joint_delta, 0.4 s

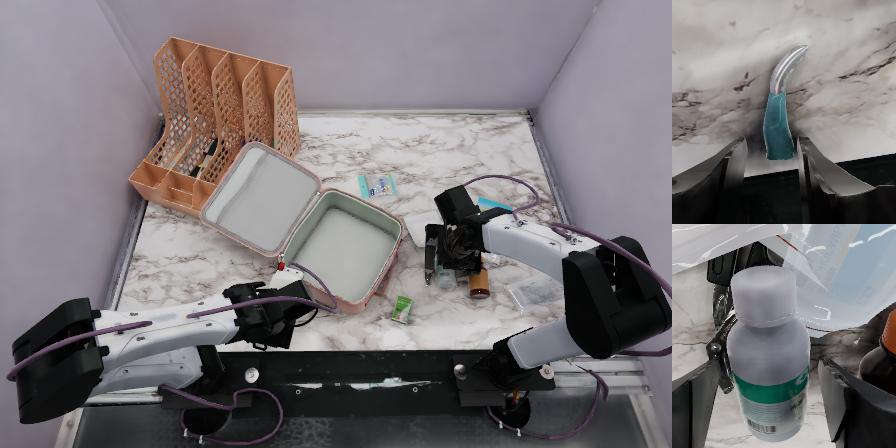R joints 20 87 43 -32 7 25, 236 -218 24, 25 -3 -97, -11 -99 0, 67. L joints -64 65 25 -39 -14 -47, 88 172 17, 30 -5 -95, -26 -97 -3, 37. Camera -114 44 854, 49 -1 -87, -1 -100 0

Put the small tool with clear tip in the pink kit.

R500502501495499500447 L502499493528490499463
